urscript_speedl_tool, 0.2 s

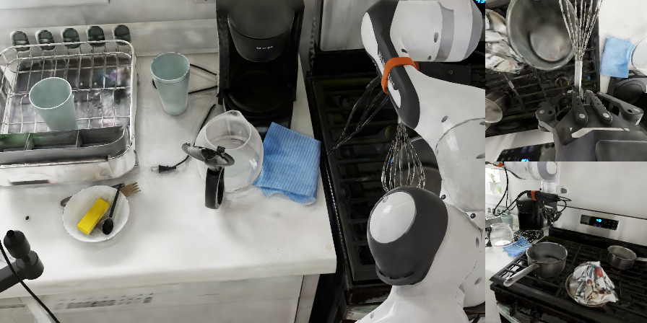R 327 972 850, 0 100 3, -99 0 12, 16. Camera 1183, 0 82 58, 100 0 0

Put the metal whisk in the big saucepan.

speedl(in_tool([-0.041, -0.091, 0.003, -0.01, -0.02, -0.41]), a=5)
rq_move(255)
